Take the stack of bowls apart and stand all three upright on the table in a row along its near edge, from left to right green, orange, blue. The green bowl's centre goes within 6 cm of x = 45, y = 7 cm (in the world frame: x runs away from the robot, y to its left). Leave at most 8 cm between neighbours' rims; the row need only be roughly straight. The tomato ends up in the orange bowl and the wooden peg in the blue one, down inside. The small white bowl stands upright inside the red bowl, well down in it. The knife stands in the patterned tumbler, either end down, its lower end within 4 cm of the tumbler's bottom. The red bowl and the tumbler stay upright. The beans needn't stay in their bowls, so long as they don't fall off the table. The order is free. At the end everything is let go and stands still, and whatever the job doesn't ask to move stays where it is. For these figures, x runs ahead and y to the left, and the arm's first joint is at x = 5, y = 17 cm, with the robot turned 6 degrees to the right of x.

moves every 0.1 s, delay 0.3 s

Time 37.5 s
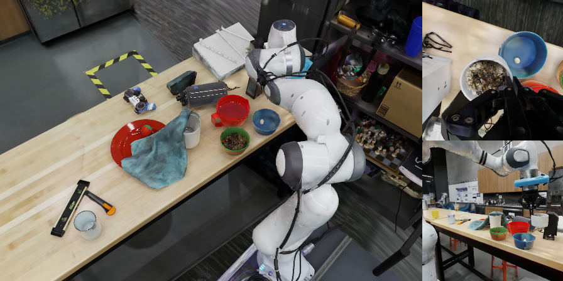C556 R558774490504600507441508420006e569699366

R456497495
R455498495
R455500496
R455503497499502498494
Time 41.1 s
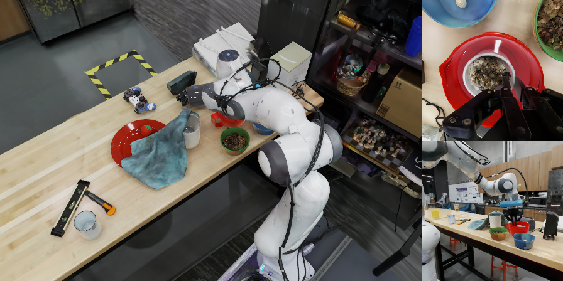C556 R520801487505600508439510421015e558701374

R500500498
hold
hold
hold
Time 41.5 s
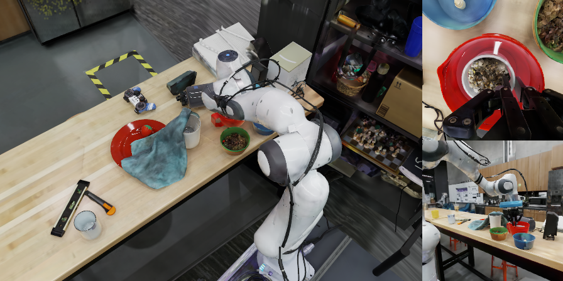C556 R521802486506600507439509421015e558701374

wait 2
R501491500
R501482500
R500468499
R500457497
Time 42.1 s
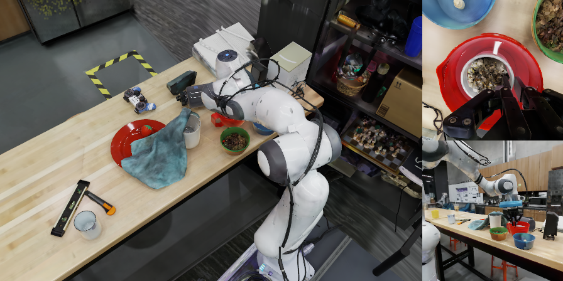C556 R520802486506600507439509421015e558701374

R499459484502500500500
R499465471503499499500
R498477459504499499509
R497487451504499498509
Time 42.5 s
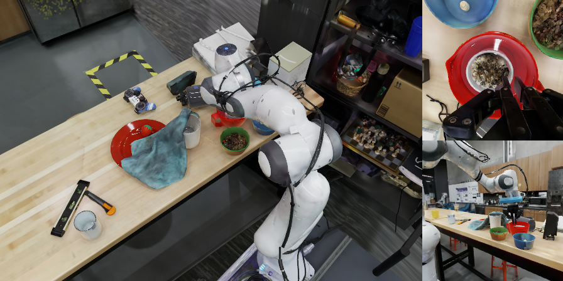C556 R520791485507599507439510421015e560700371

R498495445504499498507
R499499443504499498500
R500502442505499499500
R500503443505499499500
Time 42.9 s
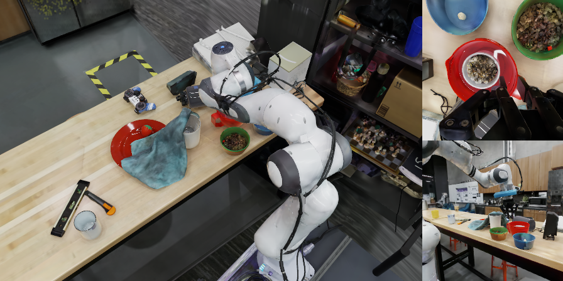C556 R518786475511599510440514421024e565699363

R501506443505499499500
R501509444505499499500
R501515446505499499500
R501520451505499499500
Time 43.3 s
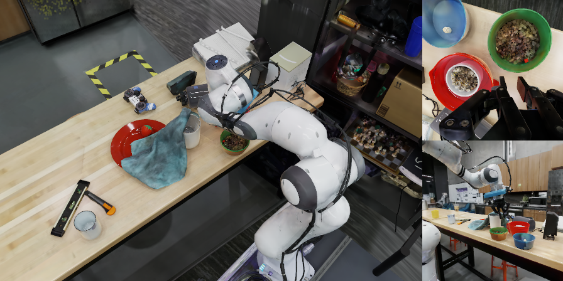C556 R516786463513598513440518422024e571699354

R502518463504499500500
R502522474504499501500
R502524484504499501500
R501526489503499502500
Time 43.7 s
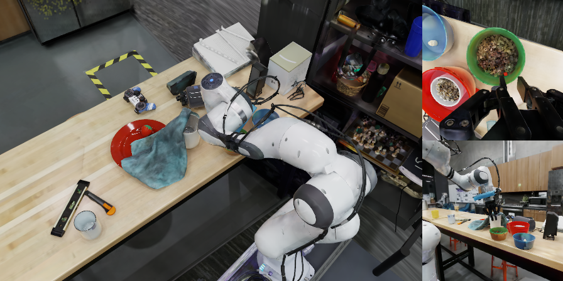C556 R516789449517597516441523423024e576700346

R501524490503499502500
R500518492502499502500
R500515494502498502500
R500514496502498502500
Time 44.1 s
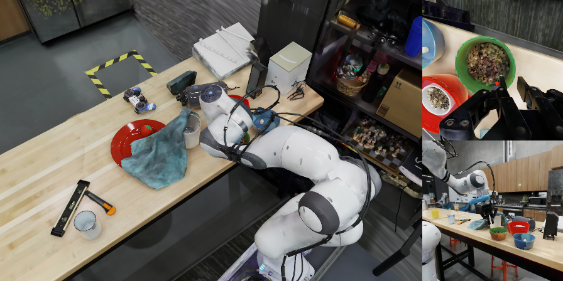C556 R516795446517597517441524423024e577701343

R500514497502498502500
R500515497
R500515498
R500514499
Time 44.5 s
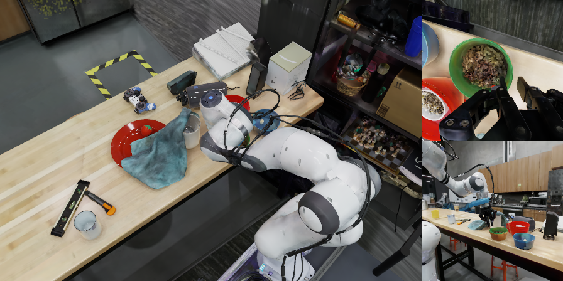C556 R516798445517597517441524423024e577701343

R501512499
R501510500
R501508500
R500507500
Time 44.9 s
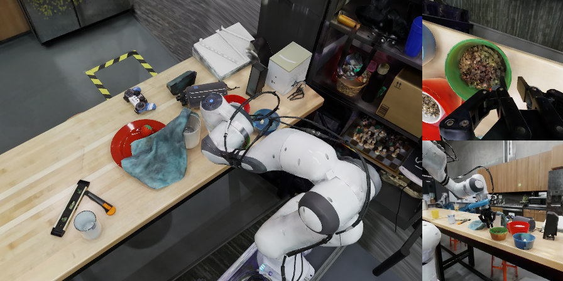C556 R516800445516597518441524423024e577701343

R500507500
R500507500
R501506500
R502504500
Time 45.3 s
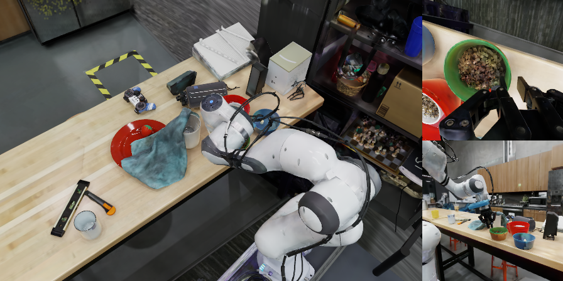C556 R516800445516597518441524423024e577701343

R502502500
hold
hold
R501498500
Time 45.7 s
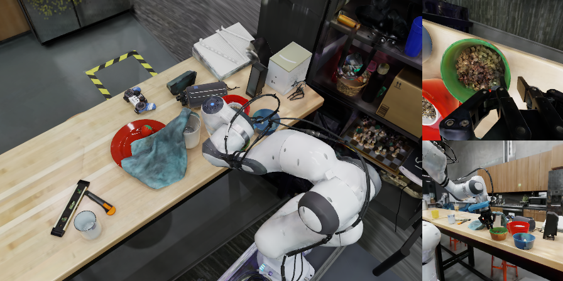C556 R516802445515597519442524423024e577701343

R500498500
R500498500
hold
hold
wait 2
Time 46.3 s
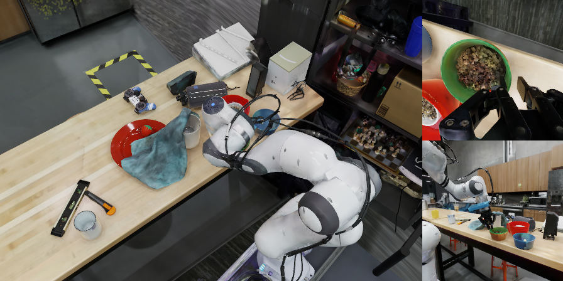C556 R516802445515597519441524423024e577701343

hold
R501500499500500499476
R501500499500500499476
R501500499500500499479
R500500499500500500489
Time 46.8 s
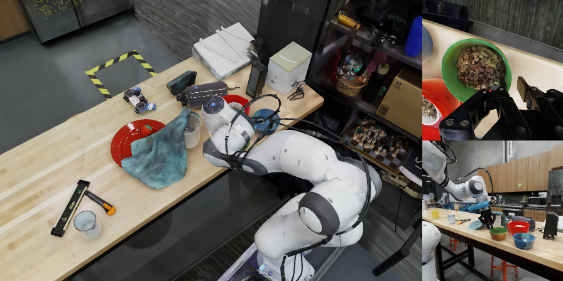C556 R516802445515597519441524423016e578701343

hold
hold
hold
hold
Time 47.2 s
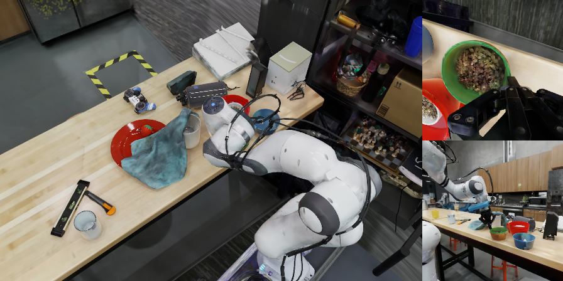C556 R516802445515597519442525423002e578701342

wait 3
R500494499
R500488499
R500472499
R499458500
R497456501
R496460501
R494475500
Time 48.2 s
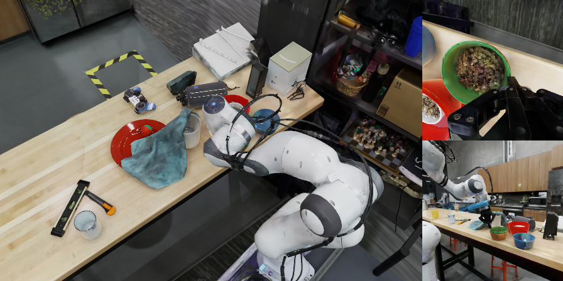C556 R517798444516597520441525423002e579702341

R494487499497499500498
R493494499497499500498
R493497500497499500498
R492497500497499501498
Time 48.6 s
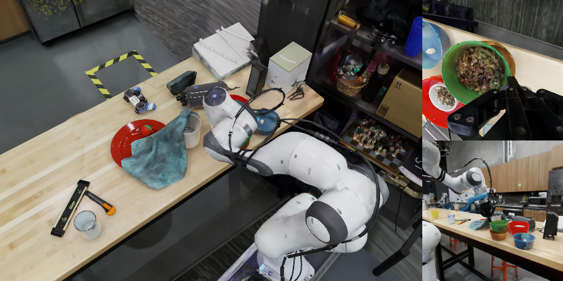C556 R518789445516596522441527424002e581703338

R492497501497499501498
R493497501497499501498
R494498502
R496500502
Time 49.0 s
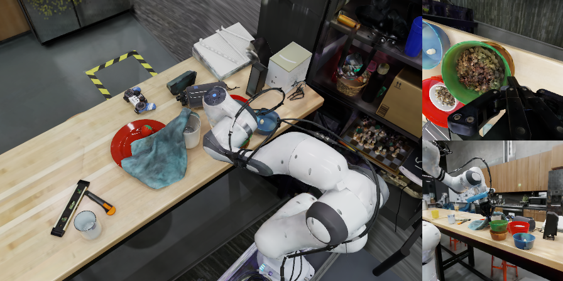C556 R517788444515597521441526424002e581703338

R498501502
hold
hold
hold
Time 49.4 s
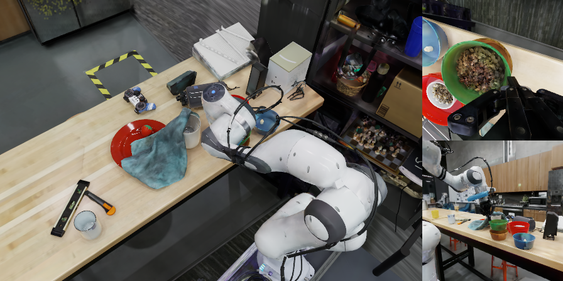C556 R516788445515597519441524423002e580702339

hold
hold
hold
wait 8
R501501498
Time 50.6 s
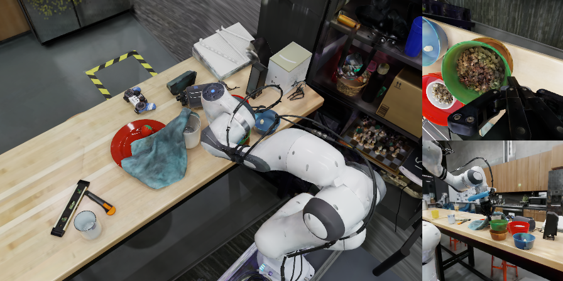C556 R516788445515597519441524423002e580702340

R494498494
R488494490
R477493483
R468492479
R462493476
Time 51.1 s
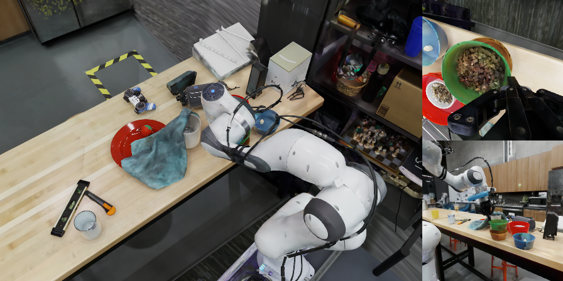C556 R515787444515597518442524422002e580702340

R459495475
R459499475501503499498
R459503477501503498498
R459510479500503498498
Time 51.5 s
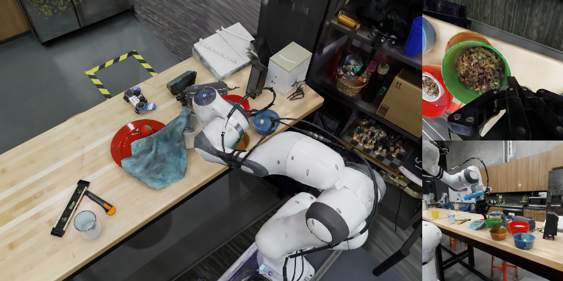C556 R506786436513597519443523421002e580702339

R460516480500503498498
R466525486500503499498
R472529491500503499498
R477530496500503500498
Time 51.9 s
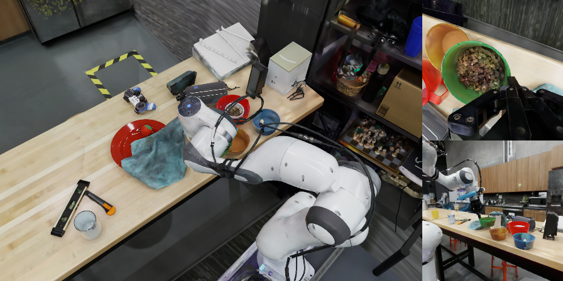C556 R495787428514597519443524421002e578702341

R484529500501503500498
R489527501501503501498
R492524501501503501498
R494521502502503501498
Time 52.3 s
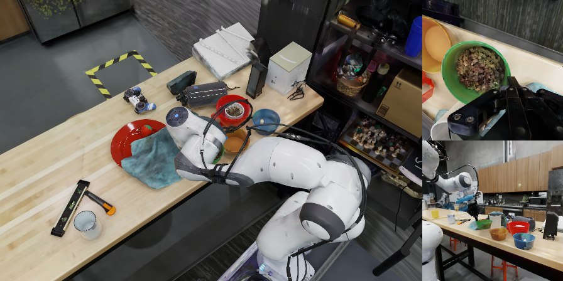C556 R489793425515597518443524421002e574701343

R495518502502503501498
R495517502502502501498
R496516502
R496516503
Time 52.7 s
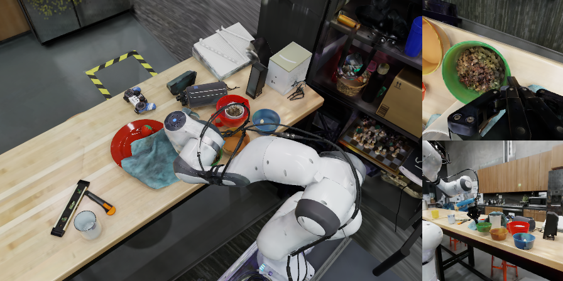C556 R489798425515597518443523421002e572700345

R496514503502502500498
R496512503502502500498
R496509503502502500498
R496508504503502500498
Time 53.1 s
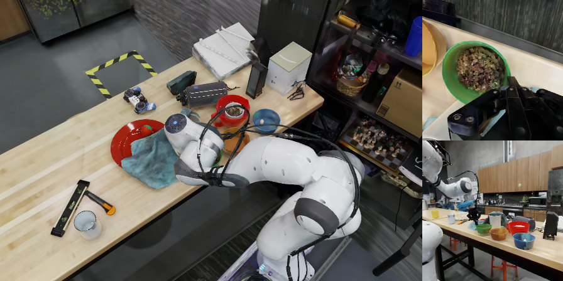C556 R489801424515597517443523421002e572700346

R496507504503502500498
R496507504503502500498
R498506504502502500498
R500504505502501500520
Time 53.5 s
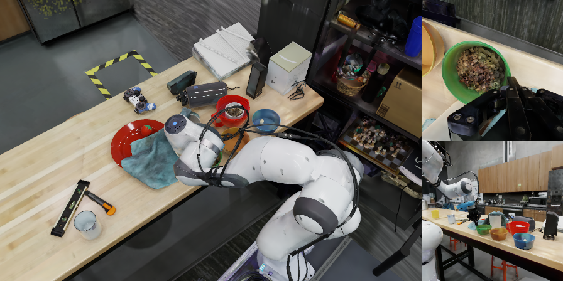C556 R488802424515597517443523421002e571700346

R501502505501501500520
R502501503501501500518
R501500501500500500509
hold
